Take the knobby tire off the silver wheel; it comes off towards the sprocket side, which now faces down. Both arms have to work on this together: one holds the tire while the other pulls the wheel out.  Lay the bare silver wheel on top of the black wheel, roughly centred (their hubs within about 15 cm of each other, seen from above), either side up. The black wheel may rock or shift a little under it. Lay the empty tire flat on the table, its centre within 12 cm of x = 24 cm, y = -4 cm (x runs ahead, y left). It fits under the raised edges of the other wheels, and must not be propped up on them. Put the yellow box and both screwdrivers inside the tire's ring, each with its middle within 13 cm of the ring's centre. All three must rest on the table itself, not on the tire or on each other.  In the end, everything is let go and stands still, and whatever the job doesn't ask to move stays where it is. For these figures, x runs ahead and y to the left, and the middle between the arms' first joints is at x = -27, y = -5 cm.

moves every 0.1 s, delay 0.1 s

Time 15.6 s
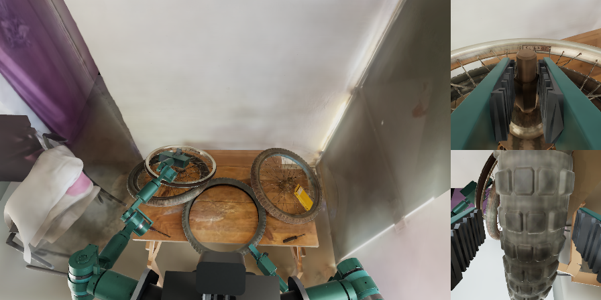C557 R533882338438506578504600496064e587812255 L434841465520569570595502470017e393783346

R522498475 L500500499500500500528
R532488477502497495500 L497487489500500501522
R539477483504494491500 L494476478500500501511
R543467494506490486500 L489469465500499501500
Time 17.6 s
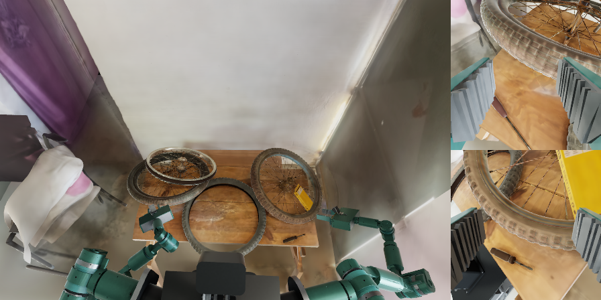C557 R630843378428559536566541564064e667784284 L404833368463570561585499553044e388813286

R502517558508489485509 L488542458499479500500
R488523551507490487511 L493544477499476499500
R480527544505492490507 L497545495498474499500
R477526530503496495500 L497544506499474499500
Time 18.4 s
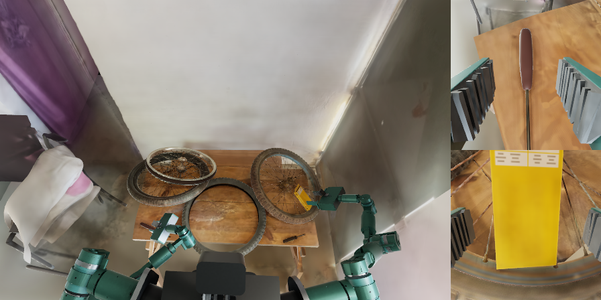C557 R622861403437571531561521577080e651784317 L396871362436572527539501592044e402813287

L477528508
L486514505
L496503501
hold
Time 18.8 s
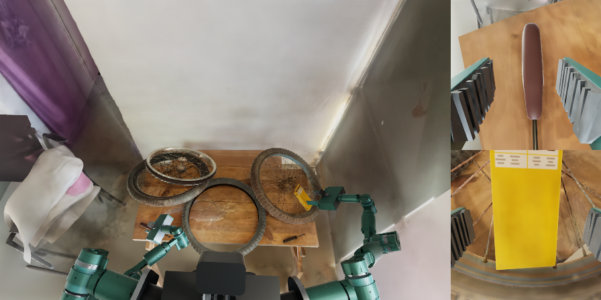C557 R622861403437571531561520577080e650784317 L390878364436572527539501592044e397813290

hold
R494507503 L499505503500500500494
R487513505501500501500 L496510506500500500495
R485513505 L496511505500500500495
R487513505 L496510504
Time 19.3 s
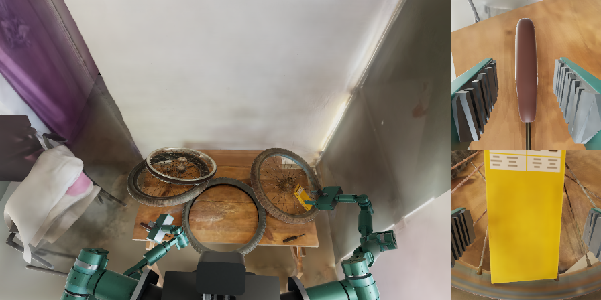C557 R619864405436570532561520577080e648785319 L390881366436572527540501592039e397813291

R490510505 L496508503
R492506504 L497507502
R496503502500500500460 L499503500500499500463
R499500500500500500460 L500500500500499500463
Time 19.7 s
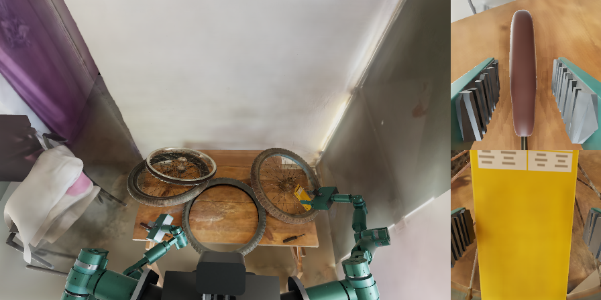C557 R615868407436570532561520577071e643785323 L388884367436572527539501592028e397813293

R499500499500500500460 L500500500500500500473e494500503
R501500500500500500460 L500500500500500500480e493500502
R501500500500500500460 L499500500500500500480
R500500500500500500460 L500500500500500500480
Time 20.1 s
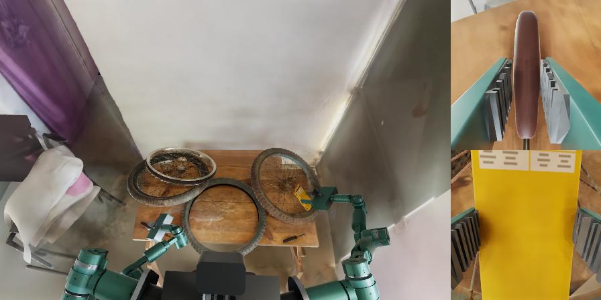C557 R615868407436570532561520577063e643785323 L388884367436572526538501592020e396812294

hold
hold
R509488493 L507484494
R518475486 L515468488
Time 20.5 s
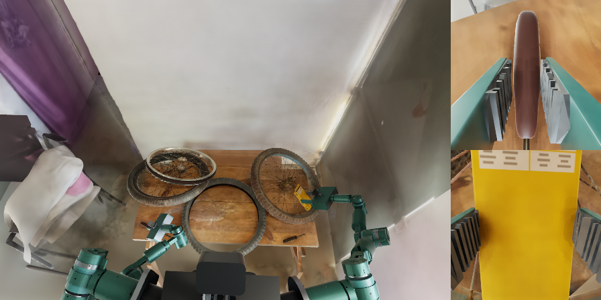C557 R616865406436569533561520576063e646785319 L389881366435572526538501592020e397812293

R518470477 L529461488500503500490
R515468470 L540458490500506500490
R497470462500500495490 L552472502500516499490
R479473455499500491490 L560487514500525500490
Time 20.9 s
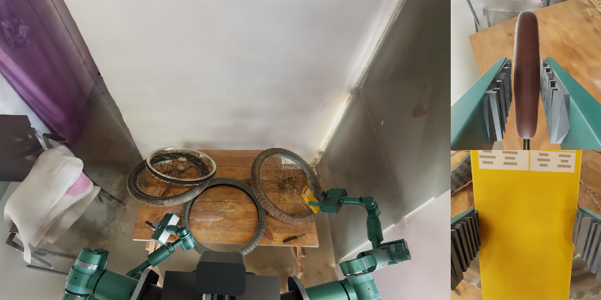C557 R621853397437570533562519576063e659784305 L403866363438572532546501589020e401812290

R470478452499499491490 L563494518500527500490
R465483451499499491490e521486472 L563496520500527500490e507497511
R460484455499500490490e512491485 L564496521501526500490e506496515
R458486458499500490490 L565496521500526499490
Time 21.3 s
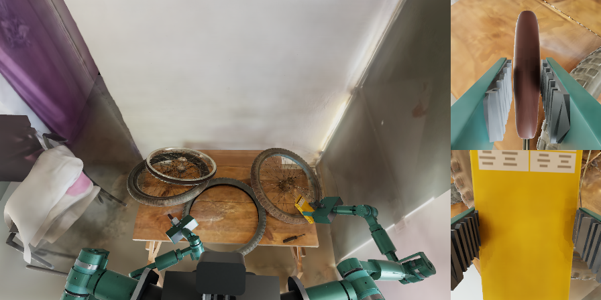C557 R603842374449580531565513575063e671779290 L434864370459572556581501559020e406811292

R453491463499499491490 L562500523500527500490
R448495468499500490490 L561503525500527500490
R443499477500500490490 L557512530500528500490
R441503484500500490460 L553519535500528500490
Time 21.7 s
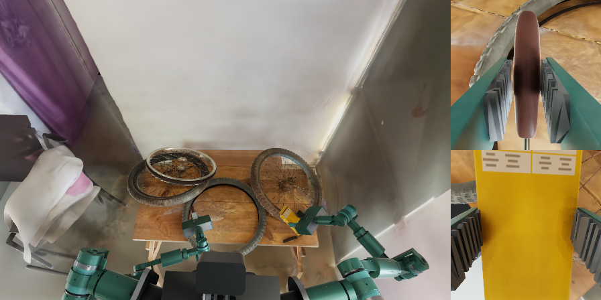C557 R583840362460587529567506574056e665783294 L459865379482572567597500525020e409809298

R438507488499500491460 L539523528500522500490
R436511491499500491462 L526524521500515500490e500493521
R500500500500500500473 L500500500500500500490
R500500500500500500484 L500500500500500500490
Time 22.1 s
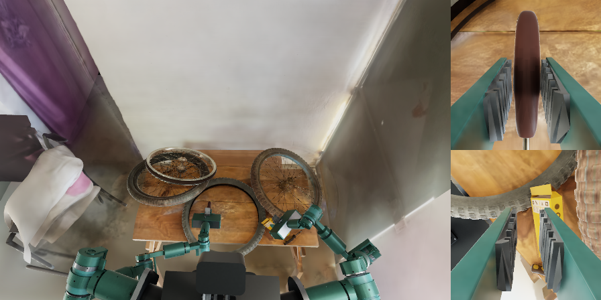C557 R562843358470591528567499574011e638799305 L473873388501572569600501499020e410806306

R489507497499501495500 L507507506500504500490
R487499498 L503502502
hold
hold
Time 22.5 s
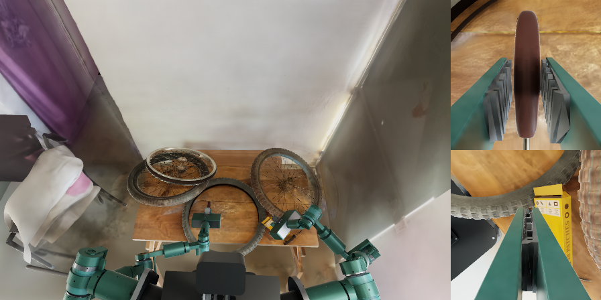C557 R560844357472592527567499574000e637800305 L474874388502573569600500497020e410806307

hold
hold
hold
hold
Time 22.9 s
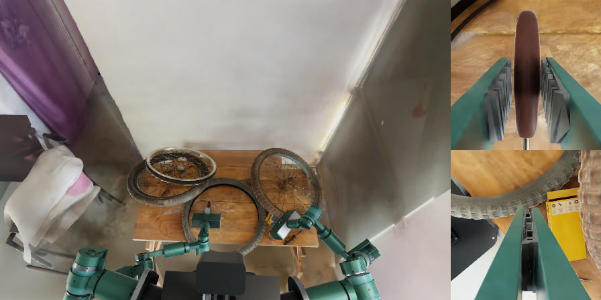C557 R560844357472592527567499574000e637800305 L474874388502573569600500497020e410806307

hold
hold
R503505497503510500514 L500510501
R505510494506519501508 L500519502
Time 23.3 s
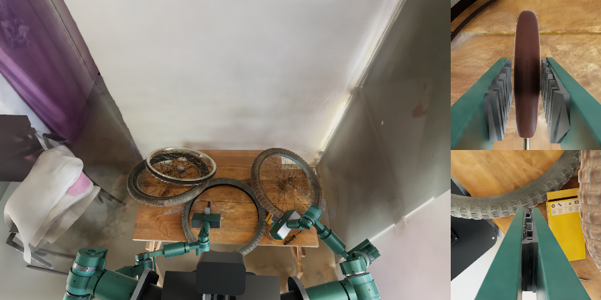C557 R561844358475591532573497569005e638799304 L474875388502573569600500497020e410806307

R505513489508523501507 L500518501500501500490
R506514488509526500500 L500515501
R509514491510526499509 L500512501
R507513491510526500507 L500509501
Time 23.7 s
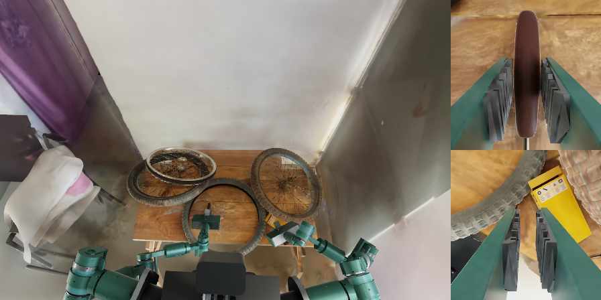C557 R564850354490586550593490535016e636802298 L473883389502573569600501496020e412806307

R506514489509527500509 L501504500
R506515487508527500506e466520463 Le497498506
R507514488508527501509e466515468 L500500500500501500520e496498508
R507513490509527500507 L500500501500501500520
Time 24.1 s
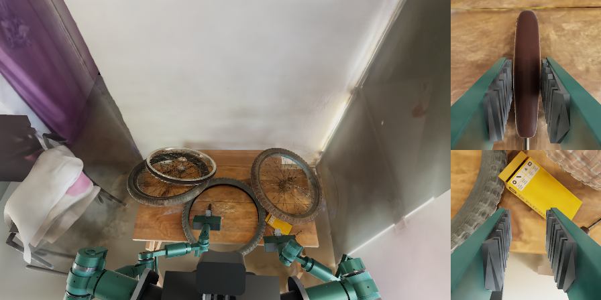C557 R567856350510579560599489497027e624810285 L474884388503572569600500496022e412805308

R508514491509527500509 L498483494500500500516
R507514491508527501507 L498466487
R508513493508527501509 L486458477
R509512495509526500507 L476453469
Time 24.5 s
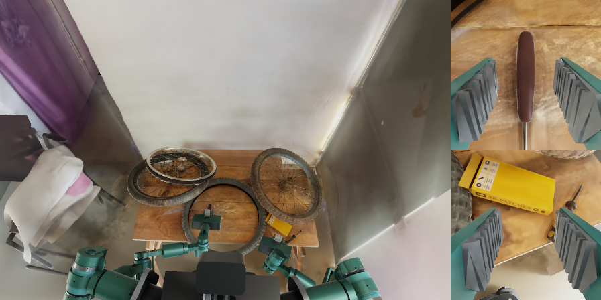C557 R571862346539570560587494451042e606814272 L472870384504572569600500495040e404807306

R519521498507521500500 L464462465
R527530501505517500500 L456470463
R530528505504514500500 L454472462
R528524509504512500500 L454472462
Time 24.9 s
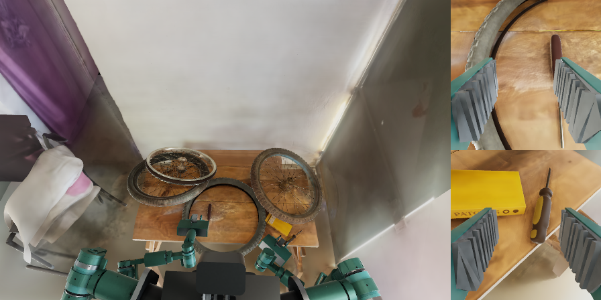C557 R580872345554565553571499429044e598814270 L457855371503572569600500496040e389811299

R516513506502507500500 L461477466
R503503501 L468481472
L484491484e487500484
L497500494e499501492
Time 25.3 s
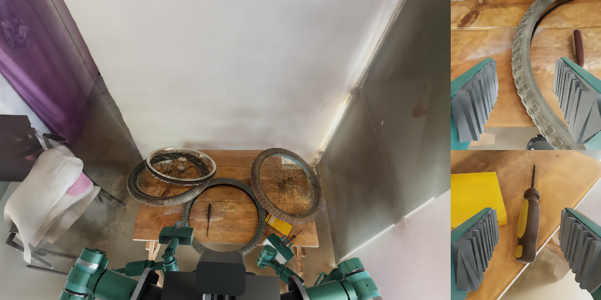C557 R586877347559564550564501423044e597814271 L439845359502572569600500496040e375812290

L502502497
L502501499
L502501498
L502501498
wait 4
R503509503500500500494
R506517506500500500494
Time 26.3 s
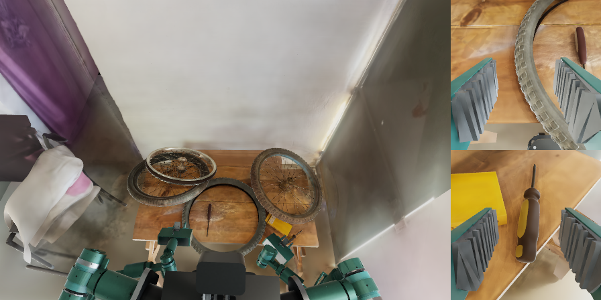C557 R585878347558564550565501424042e597814271 L440846359503572569600500496040e374812289

R506515505
R504511504
R502505502500500500461
R501501500500500499461
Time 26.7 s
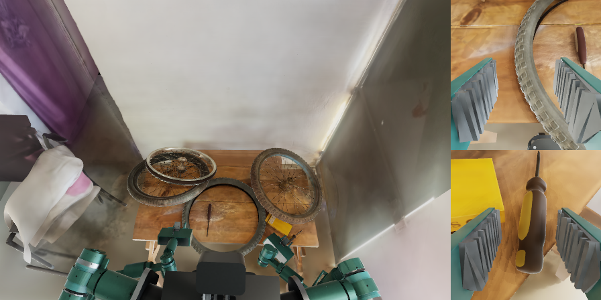C557 R588883349558564550565501424030e597814273 L440846359503572569600500496040e374812289

R500500500500500499471
R500500500500500500480
R500500500500500500480
R500500500500500500480
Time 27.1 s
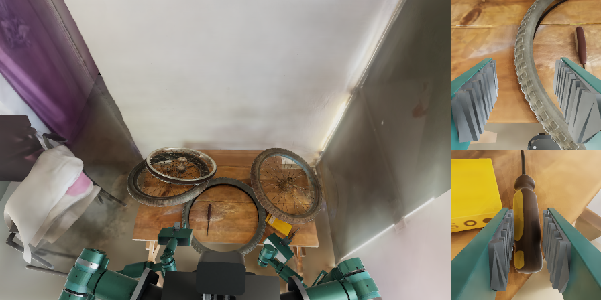C557 R588883349558564550565500424021e597814272 L440846359503572569600500496040e374812289

R492488490
R484475479
R466471480500496500490
R453469486500492500490
R444479504500487501490
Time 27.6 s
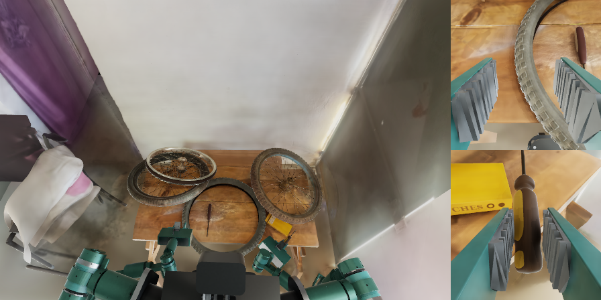C557 R574872342556564553569500428021e592813270 L440846359503572569600500496040e374812289

R440490520500483501490
R439493526500482500490
R439493527501482500490
R439493527501482501490
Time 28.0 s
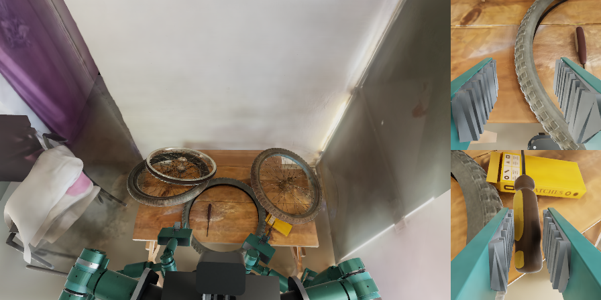C557 R552868351542564565584500446021e583811275 L440846359503572569600500496040e374812289

R440494526500482501490e480492530
R439493526500482500490e480490532
R439492527500482500490
R440496523500481500490
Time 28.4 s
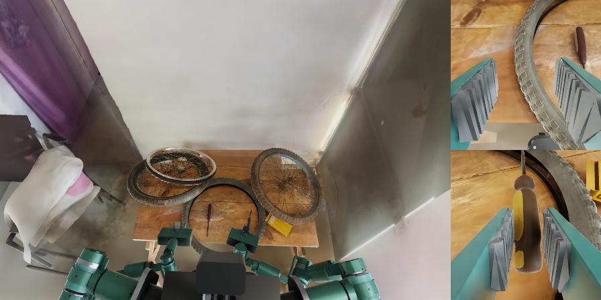C557 R523865365519564574597500474021e574807287 L440846359503572569600500496040e374812289

R440500518501480500490
R446508506500476501490
R452513496500472501490
R465519493500477500490
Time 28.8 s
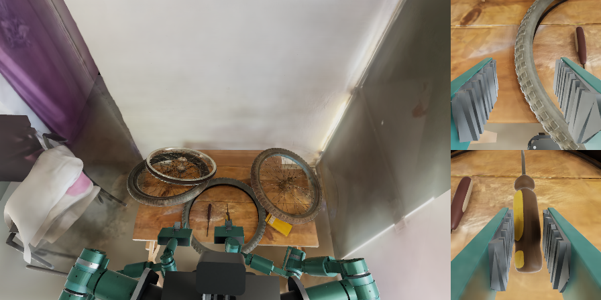C557 R498868369490564576599501512021e570804295 L440846359503572569600500496040e374812289

R474522493500483500490e504497514
R487524497500491500490e496495509
R497526500
R499520500
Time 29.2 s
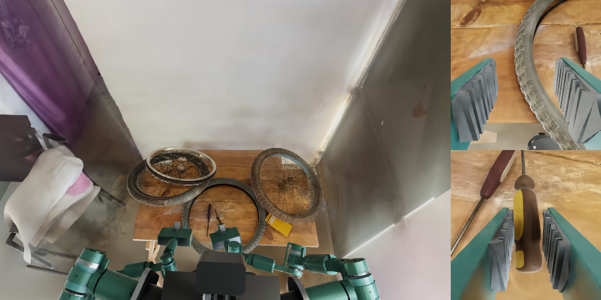C557 R492878367479564574596501527021e572803298 L440846359503572569600500496040e374812289

R498513500
R499507500
hold
hold
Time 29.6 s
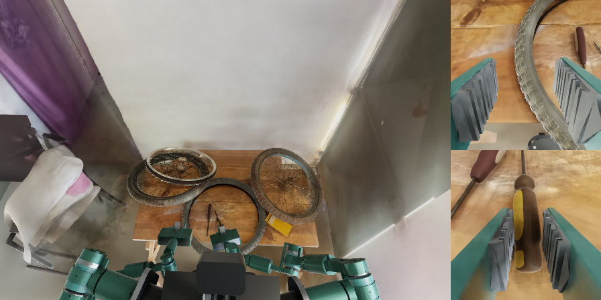C557 R491883367479564574596500527021e568802297 L440846359503572569600500496040e374812289

hold
hold
R500499500500500500520
R500499500500500500520
R505484494501500500516
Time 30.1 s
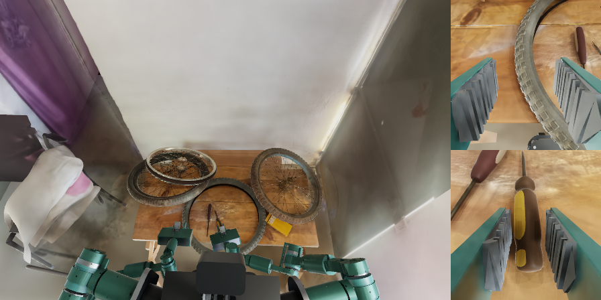C557 R491883367479564574596500527036e571803297 L440846359503572569600500496040e374812289

R509469489
R523463483501498501500
R537460479502496502500
R551475480504494503511
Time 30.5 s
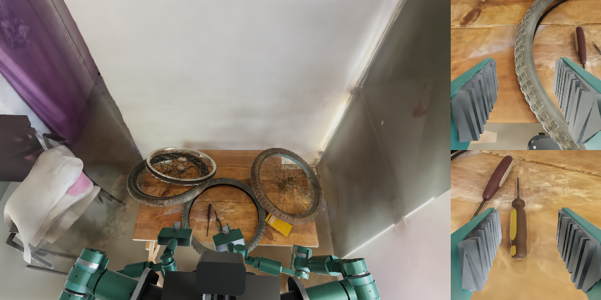C557 R500866361476561575595501530040e588807296 L440846359503572569600500496040e374812289

R559491482506492503511
R564498484506492502511
R564499485506492502507
R563499484506492503510
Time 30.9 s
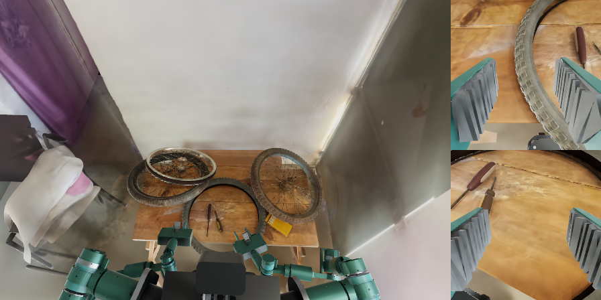C557 R525862353464552577591502541058e620807293 L440846359503572569600500496040e374812289

R563499484506492503508
R564499484506492502510
R563499484506491502507e563469482
R563502488507491502510e555467481
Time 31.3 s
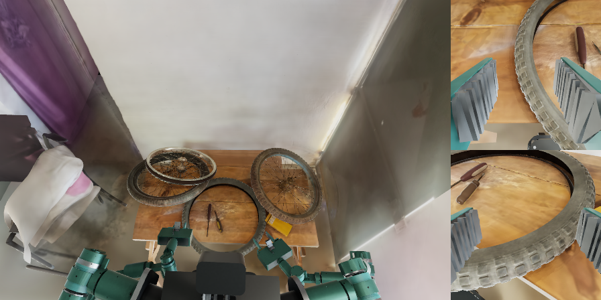C557 R551862345451543576585503552072e648797289 L440846359503572569600500496040e374812289

R565505491507492502508
R563510497505493501500
R562514502504494501500
R559516507505494501500
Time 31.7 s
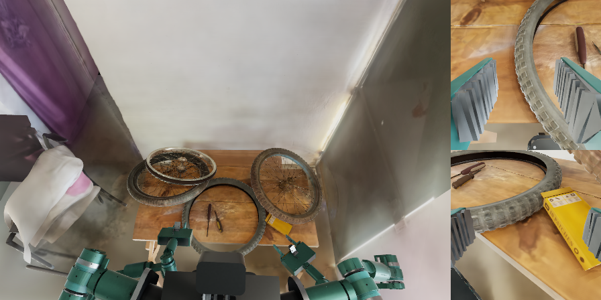C557 R578865343442534574580503560080e664786285 L440846359503572569600500496040e374812289

R557519511505494501500
R539521519504495501500
R520520526503497500500
R502517527
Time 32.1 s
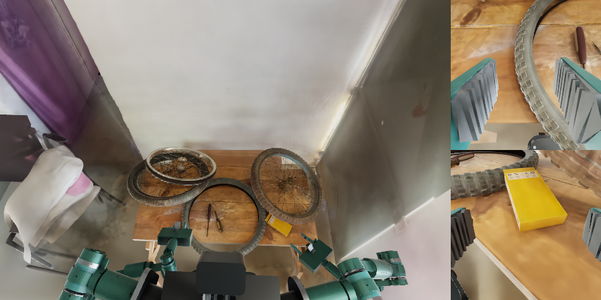C557 R597875350437530572575500566080e663785290 L440846359503572569600500496040e374812289

R490514527e469510546
R492506517e478505534
R495499507
hold
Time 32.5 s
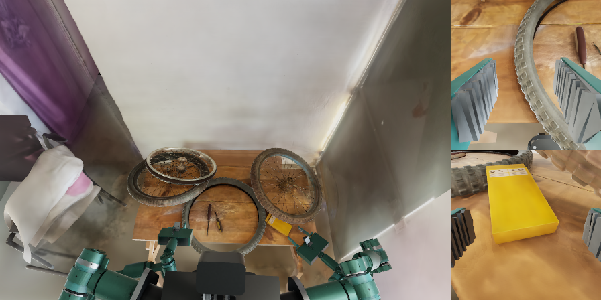C557 R595878358437529572575500566080e656788301 L440846359503572569600500496040e374812289

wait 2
R494504505500499500500
R487508510499497499500
R486506511
R490504510
